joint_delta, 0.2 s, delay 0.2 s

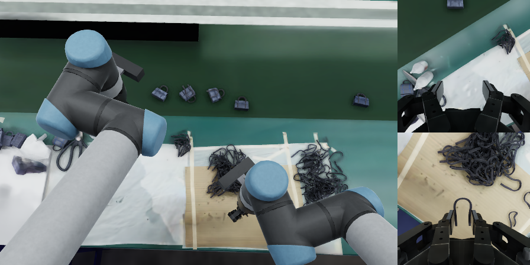R joints -160 -95 138 -132 -90 -20, 283 -58 87, 0 0 -100, 64 -76 0, 25. L joints -199 -88 112 -115 -90 11, 491 276 190, 0 0 -100, -50 -87 0, 59. Camera 121 65 988, 38 1 -93, 3 -100 0

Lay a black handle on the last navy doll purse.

R501505493502500505475 L501498502501500501501
